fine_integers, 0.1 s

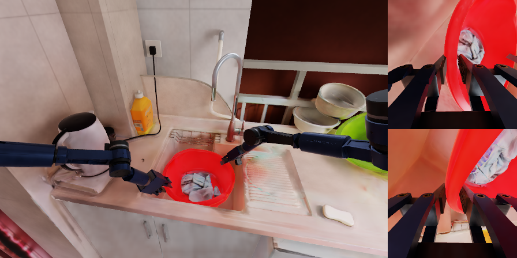R 708 -157 159, 37 37 -85, -53 84 13, 21. L 542 125 162, 44 -31 -84, 44 -74 51, 20. Base. Camera 15 -1 868, 81 1 -58, 0 -100 -1
70802,-15703,15939,-6936,25489,3700,2083,54240,12537,16238,25337,7774,4692,1976,0,0,0

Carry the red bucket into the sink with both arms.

71016,-16056,15983,-6975,25452,3627,3216,54173,12549,16122,25416,7620,4728,3236,-7,3,3
